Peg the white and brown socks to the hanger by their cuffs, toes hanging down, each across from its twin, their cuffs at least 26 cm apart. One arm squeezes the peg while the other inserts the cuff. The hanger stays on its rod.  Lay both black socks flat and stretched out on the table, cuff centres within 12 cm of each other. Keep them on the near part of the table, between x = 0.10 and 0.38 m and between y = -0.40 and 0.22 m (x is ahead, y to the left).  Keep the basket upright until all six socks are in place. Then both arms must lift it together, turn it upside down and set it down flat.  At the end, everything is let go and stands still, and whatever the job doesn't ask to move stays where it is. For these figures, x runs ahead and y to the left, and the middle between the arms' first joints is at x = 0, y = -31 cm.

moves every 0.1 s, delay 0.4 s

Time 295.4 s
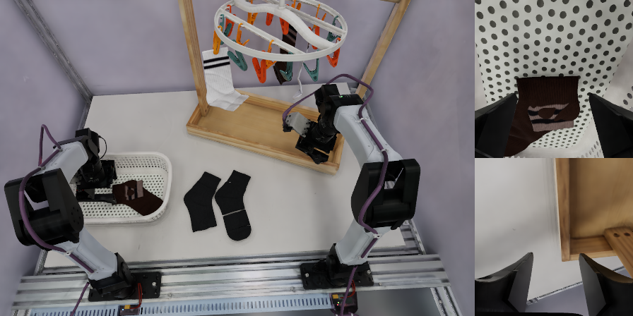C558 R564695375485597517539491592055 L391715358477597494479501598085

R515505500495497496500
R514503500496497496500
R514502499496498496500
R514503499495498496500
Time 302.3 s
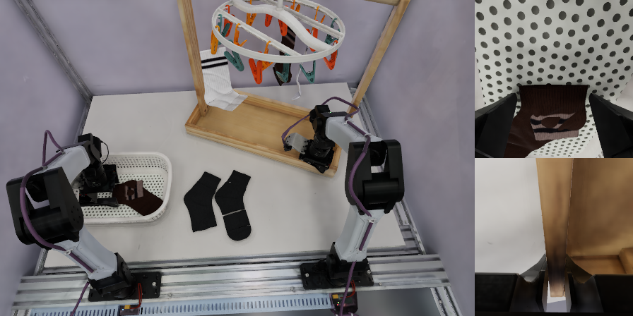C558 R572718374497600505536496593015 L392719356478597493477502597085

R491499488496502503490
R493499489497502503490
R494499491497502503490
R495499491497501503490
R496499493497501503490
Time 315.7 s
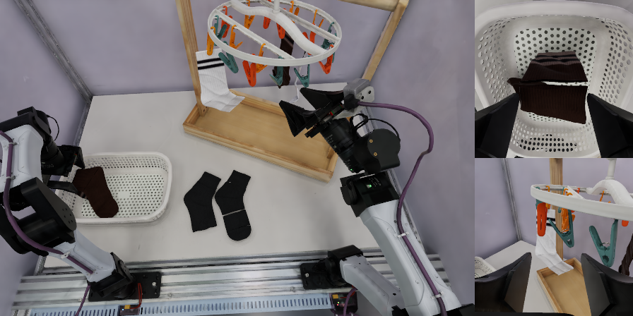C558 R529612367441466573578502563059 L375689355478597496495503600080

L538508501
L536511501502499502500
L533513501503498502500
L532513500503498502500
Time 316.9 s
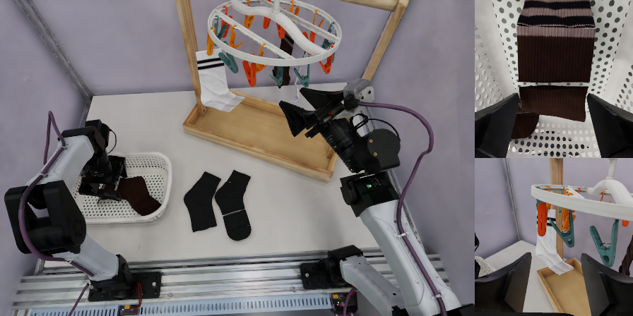C558 R528612367441466573577501563059 L403705355479598493496506600080

L508513501
L506513500
L506513498
L507513497
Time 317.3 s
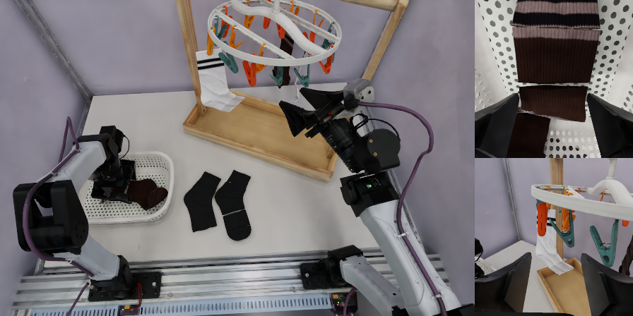C558 R528612367441466573577501563059 L409710355478597495495504600080

L506512497
L507512497
L507512497
L506510497
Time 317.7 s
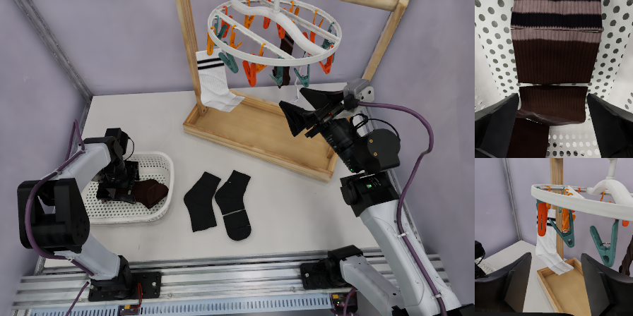C558 R528612367441466573577501563059 L410713356478597496494502600080

L505507496
L504505496
L503504496
L503504495
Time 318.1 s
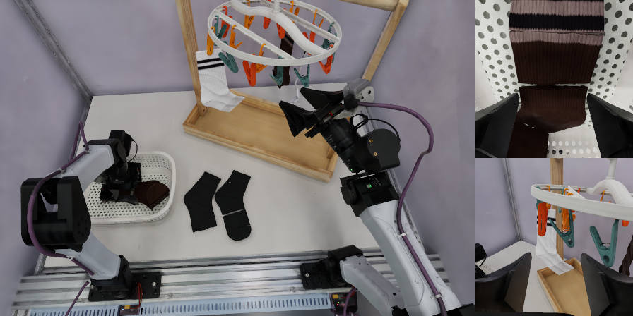C558 R528612367441466573577501563059 L411715356477597496493502600080

L503504495
L502503495
L500501497
L499500499
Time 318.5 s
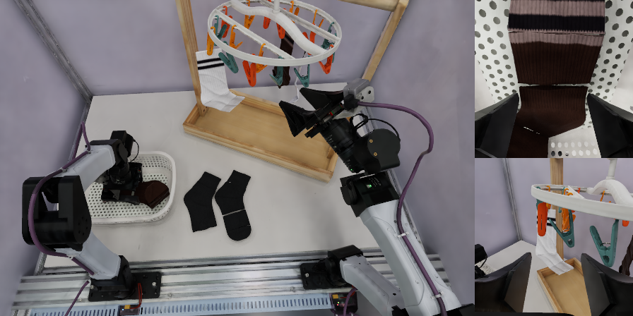C558 R528612367441466573577501563059 L412716357477597497493502600080

hold
hold
L499500500500500500514
L499500500500500500506
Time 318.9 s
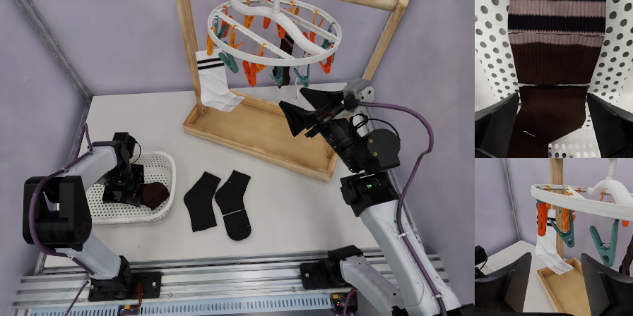C558 R528612367441466573577501563059 L413717355477597496494503600080

L500500500500500500505
hold
hold
hold
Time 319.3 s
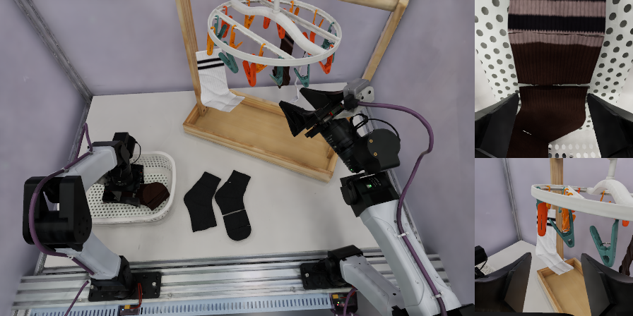C558 R528612367441466573577501563059 L413717355477597496494503600083

hold
hold
L500494500
L499488500
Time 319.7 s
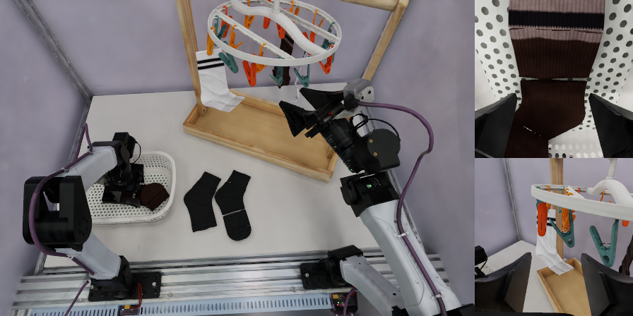C558 R528612367441466573577501563059 L413717355477597496494503600085

L497475500500500502500
L495462501500501503500
L489448504502501509500
L483441502502501514500
L478439498500500519500
L475439494499500522500
L480456492498499517500
L485472490498499512500
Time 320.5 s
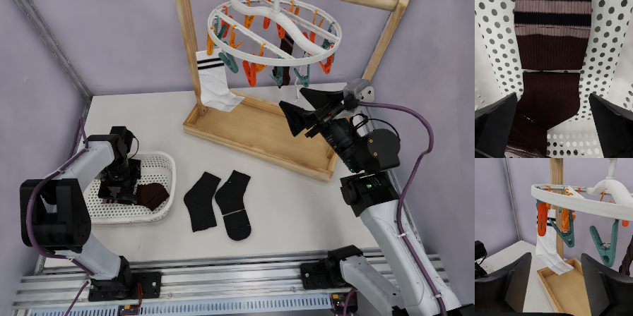C558 R528612367441466573577501563059 L411709357473596496495502600085

L491484490498499506500
L495488494500499504500
L497489498
L498489499
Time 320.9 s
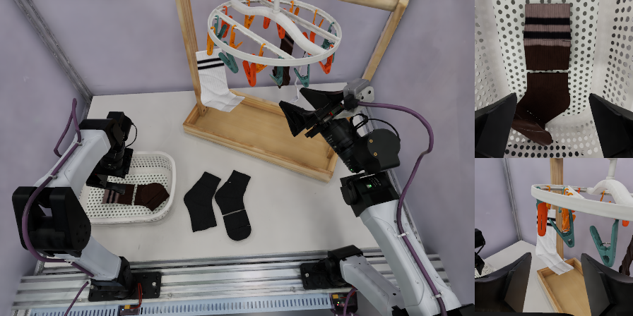C558 R528612367441466573577501563059 L406695358458591497495501600085

L499490500
L499492501
L500495502
hold
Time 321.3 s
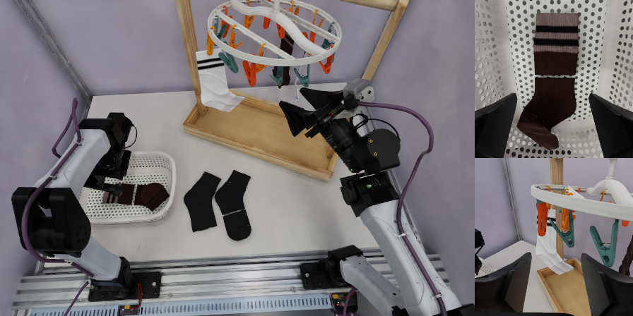C558 R528612367441466573577501563059 L405694355454589494494504600085

hold
L500502500
L500503500
L500502500
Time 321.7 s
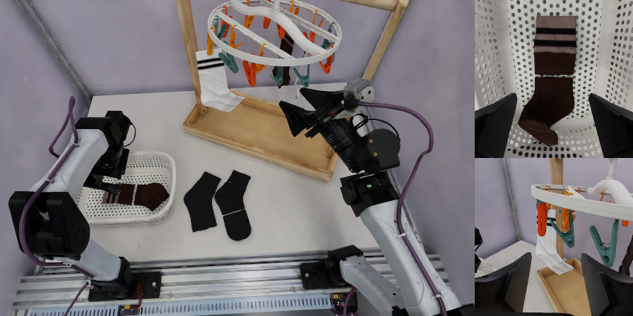C558 R528612367441466573577501563059 L404691355453588496494502600085

L500502500
L500502500
L500502500
L500502500
L500502500
L500502500
L500502500
L500502500
L500502500
L500502500
L500502500
R498499505499501499495 L497506500499500496500
R495498511498503498495 L493510501499500493500
R490496521496505496494 L487518501498501487500
R487495529494508495500 L482523501498501481500
R486495534494508495500 L482527503499503477500
R488497534495507496500 L485527505500504476500
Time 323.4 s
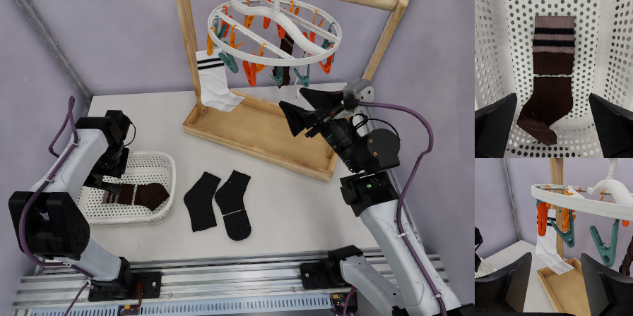C558 R528612367441466573577501563059 L404691356453588496494501600085

R494501525497506497500 L495520506501506481500
R496499519499504498500 L498517507502506483500
R496494514500503499500 L499515506502506485500
R495490514 L498515505502505486500
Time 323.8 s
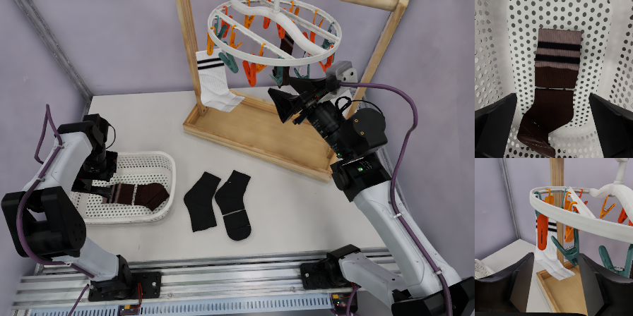C558 R521609375441471575578501562053 L396698355466594493490504599085

R496492511 L498512503501503489500
R499495506 L500510503502503490500
R502496502 L501508504502503491500
R503495501 L500508503502503492500
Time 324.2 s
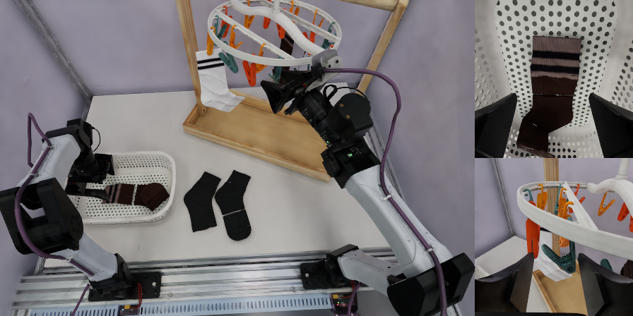C558 R519611381442475577580501560053 L393702355478597494492505600085

R502495500 L499509502501502492500
R502495500 L500509502502502493500
R502495500 L499508502502502493500
R502497500 L500506501502502494500
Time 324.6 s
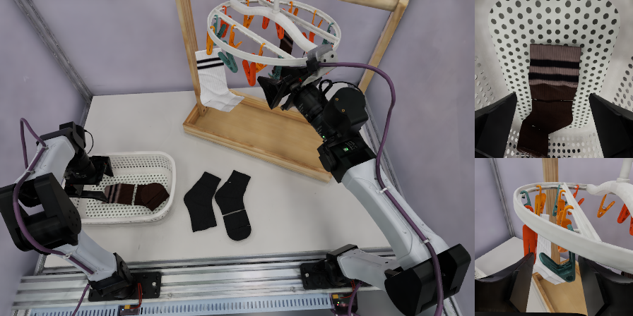C558 R517610383442475578580502560053 L390706356485599494493505600085

R501498500 L502504502501502495500
L504502501501502495500
L505501501501502496500
L504501501502501496500
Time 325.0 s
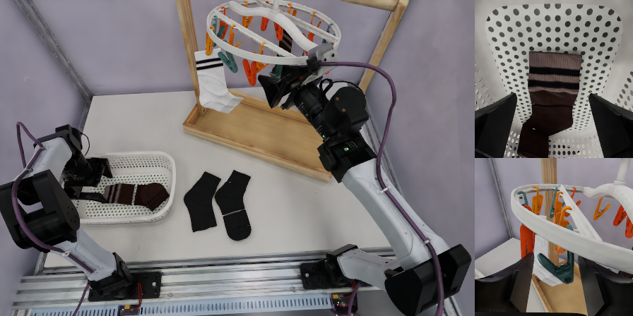C558 R517609383443475578581501559053 L389709356489599494494505600085

L504500502502501496500
L503500501501501497500
L502500501
hold
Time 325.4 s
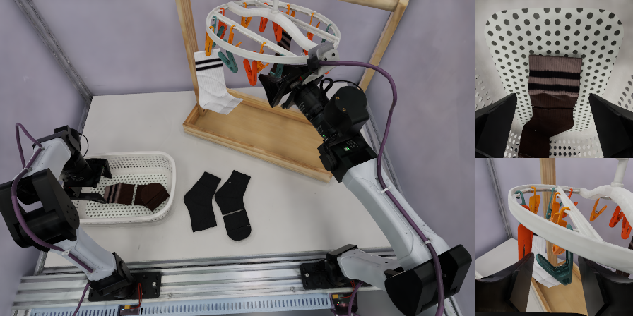C558 R518609384443475578581501559053 L388709356490599494495505600085

hold
hold
hold
hold
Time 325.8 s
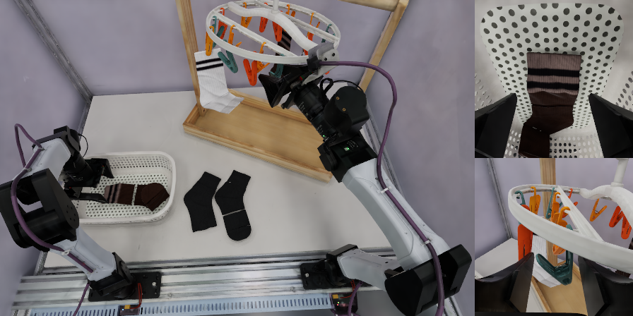C558 R518609384443475578581501559053 L389710356492600495496504600085

R500500500500499500495 L499503500501500501500
R500500500500499500495 L498507500502500501500
R500500500500499500492 L498512499503501501500
R500501500500499500492 L498513499503501501500
R500500500500500500494 L498510501504501502500
L498507504504501502500
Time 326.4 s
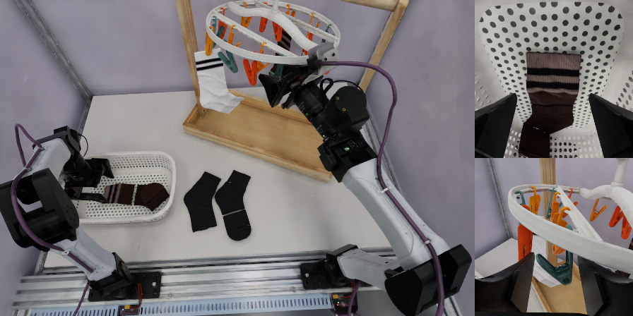C558 R518609384443475578581501559050 L389710356493600496496504600085

L498506504504500501500
L498505504503500501500
L499506502
L500507502
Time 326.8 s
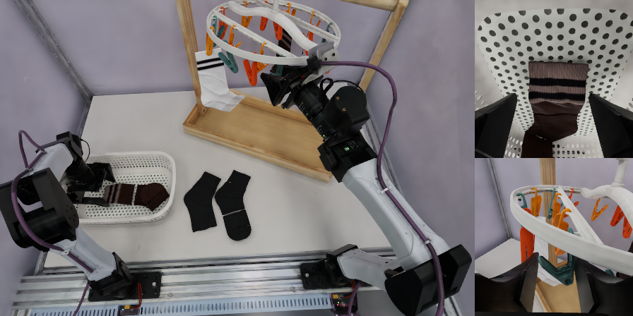C558 R518609384443475578581501559041 L389714355493600496497504600085

L500507501
L500506501
L500504500
L500502500
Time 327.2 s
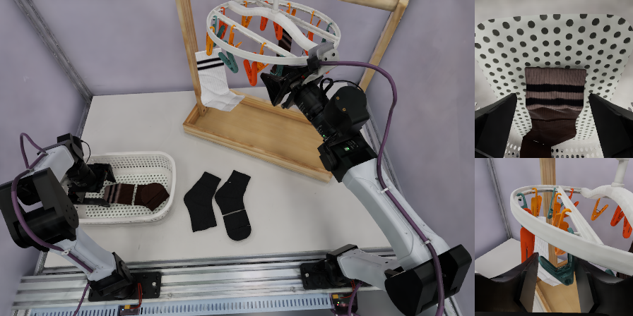C558 R518609384443475578581501559041 L389716355492600498497502600085

hold
hold
hold
hold
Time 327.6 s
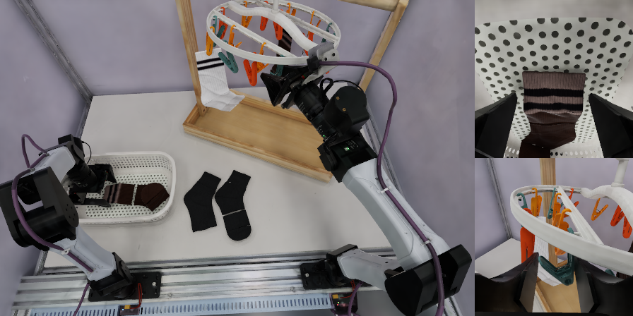C558 R518609384443475578581501559041 L388717356492600499497501600085

hold
L501500500500500500495
L500500500500500500495
L500500500500500500492
L500500500500500500492
L501500500500500500492
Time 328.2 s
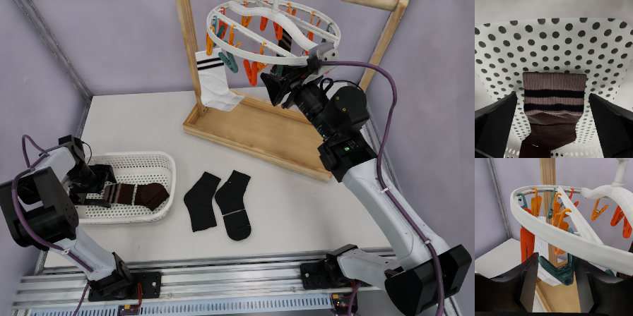C558 R518609384443475578581501559041 L389718356492600499497501600085

L500500500500500500492
L500500500500500500492
L500500500500500500492
L500500500500500500492
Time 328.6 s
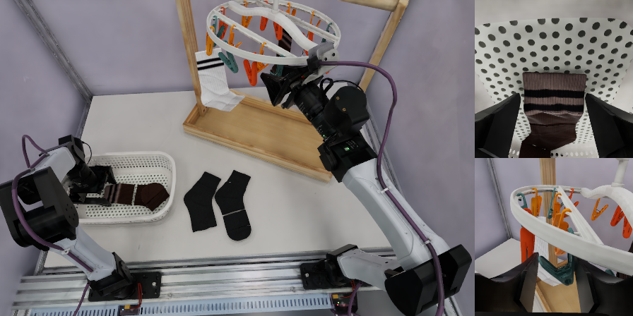C558 R518609384443475578581501559041 L389718356492600499497501600075

L500499500500500500495
L500500500500500500495
L500499500500500500506
hold
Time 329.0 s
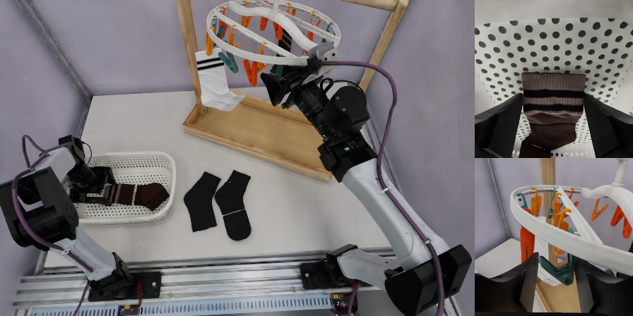C558 R518609384443475578581501559041 L389718356492600499497501600070

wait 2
R500501500500500500460
R500500500500500500460
R500500500500500500470
R500501500500499500481
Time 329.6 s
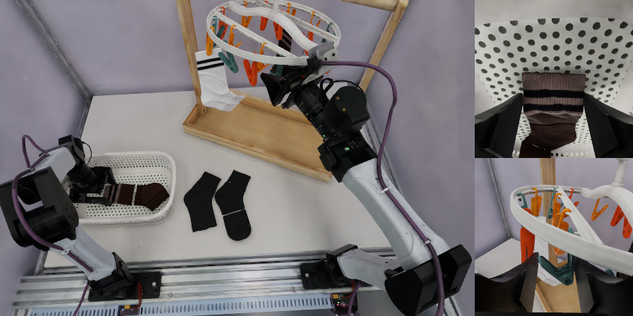C558 R518609384443475578581501559041 L389718356492600499497501600070

R500501500500499500482
R500501500500500500482
hold
hold
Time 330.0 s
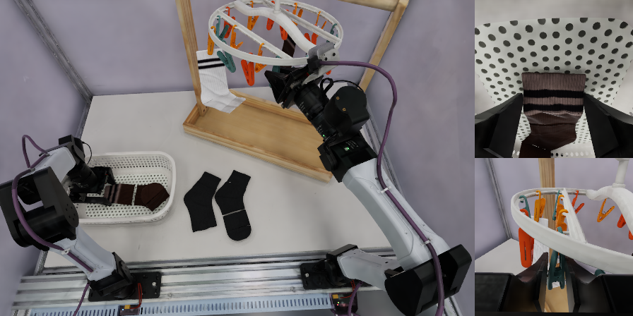C558 R518609384444475579581501558019 L389718356492600499497501600070

hold
hold
L500495501
L500491501
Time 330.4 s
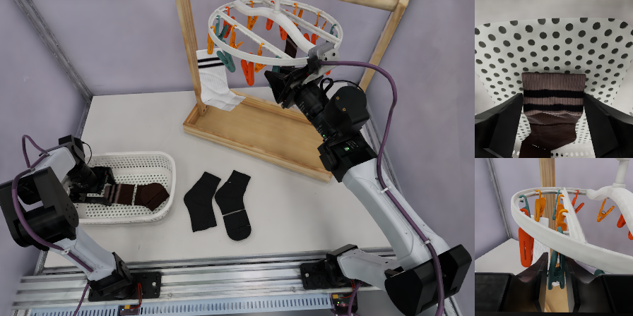C558 R518609384444475579581501559019 L389718356492600499497501600070

L500481501
L501471500
L502460500
L503453499
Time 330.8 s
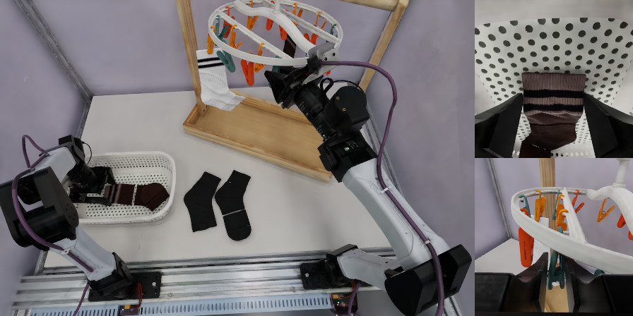C558 R518609384444475579581501559019 L389718356492600499497501600070

L506446497
L508444495
L510442493
L513442491497500499500
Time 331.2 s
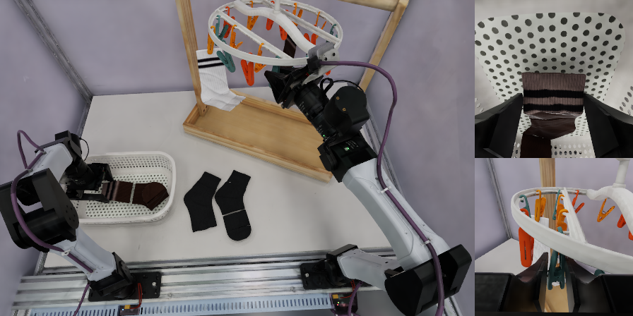C558 R518609384443475579581501559019 L388712357491600499497501600070

L512458490497500499500
L510475488496499499500
L508489488496498498500
L506493492497498499500
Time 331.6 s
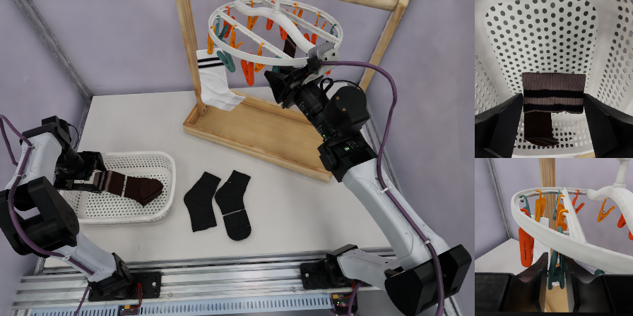C558 R518609384443475579581501559019 L388696358490600502497498600070

L505493496
L504493498
L503494500
L502495500
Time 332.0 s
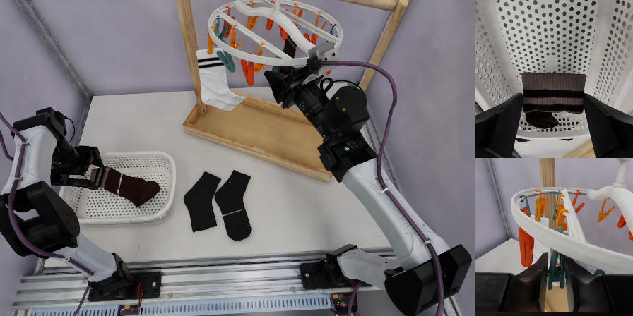C558 R518609384443475578581501559019 L390690356491600499498501600070

L501496500
L500497500
hold
hold
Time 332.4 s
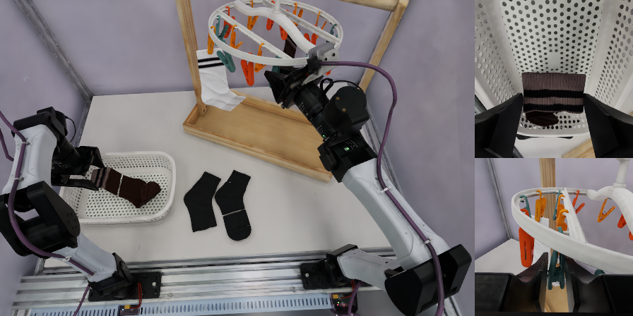C558 R518609384443474578581501559019 L391689356492600498497502600070

hold
hold
hold
L499490501501502503500
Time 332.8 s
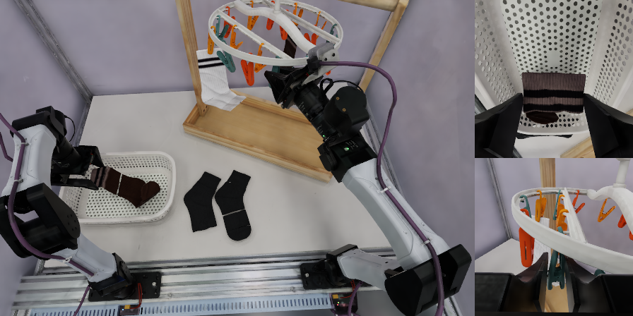C558 R518609384443475578581501559019 L391688356492600498496501600070

L499478501502504506500
L499458501504508512500
L498443498505511518500
L500442494505515520500
L501448490503517521500
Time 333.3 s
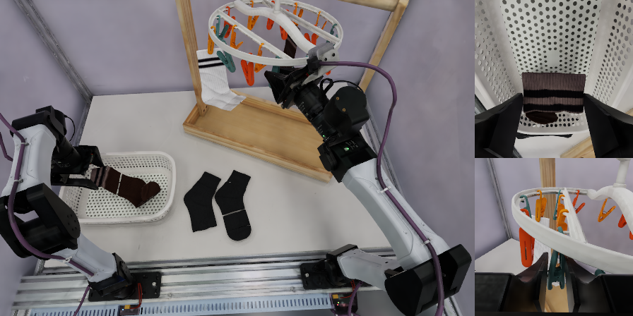C558 R518609384443475578581501559019 L391687356491600499497500600070

L505464487501520519500
L507474488500521517500
L508480491501523516500
L509479494503524516500
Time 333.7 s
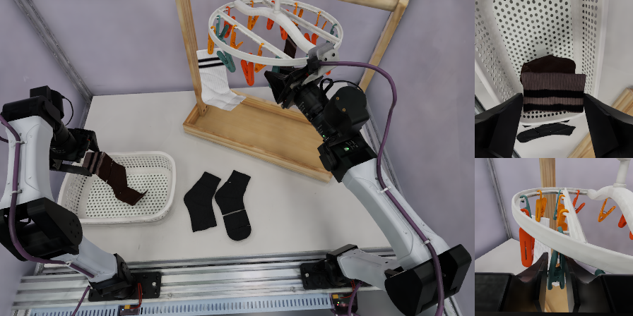C558 R518609384443475578581501559019 L393669359478597511508490599070

L509478497504525516500
L510477500505525516500
L509477502506525516500
L509476505507524516500
